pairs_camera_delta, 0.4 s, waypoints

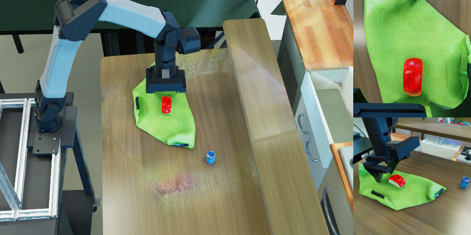R -32 -83 1506, 0 78 63, -100 2 -2, 60. Camera 1148, 0 -62 -79

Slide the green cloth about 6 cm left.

position x=+17 y=-54 z=-37 rotation rx=+3.0 ry=+3.3 rz=-2.4 grip=-1
